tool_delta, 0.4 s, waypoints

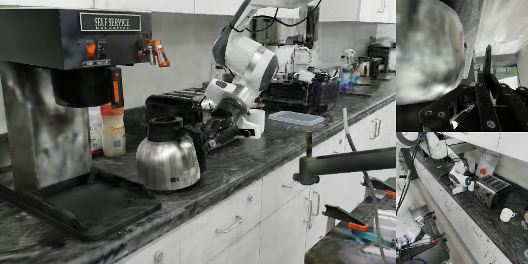R 11 287 916, -49 48 -73, 78 -13 -61, 14. Camera 405, 0 26 97, 100 0 0

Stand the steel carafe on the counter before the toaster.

R514485510499498498486
